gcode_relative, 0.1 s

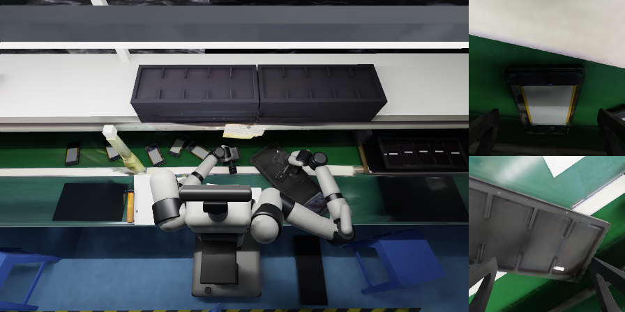R 302 -290 218, 9 15 -98, 54 83 18, 89. L 460 -14 33, 33 9 -94, -26 97 0, 89. Camera -199 -39 1317, 46 -1 -89, -1 -100 1

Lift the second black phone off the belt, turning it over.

T1 G91 G1 X1.8 Y4.8 Z-0.7 A2.8 B-0.1 C-0.5 S88.4
T2 G91 G1 X2.2 Y0.9 Z-5.7 A0.1 B0.0 C0.1 S89.3
